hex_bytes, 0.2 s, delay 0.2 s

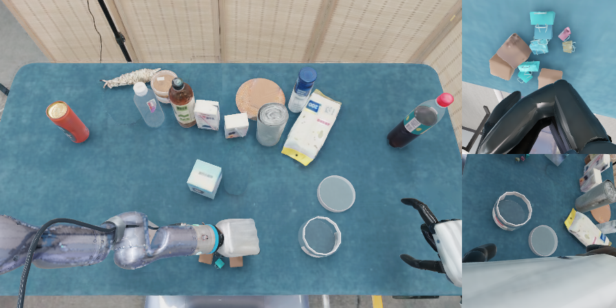R 344 618 81, -55 75 36, -6 -46 88, 102, tips -16 72 136, -21 160 137, -27 79 86, -39 82 70, -56 79 65. L 2 788 48, -19 91 -36, 97 23 8, 44, tips 10 93 118, 28 132 139, 30 80 88, 41 83 68, 58 79 64. Camera 846, 0 93 36, 100 0 0

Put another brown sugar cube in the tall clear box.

80080080080080080000080080080080080080080080080080080080080080080080081080E8088188137FE800800800800800800800800800800800800800800800
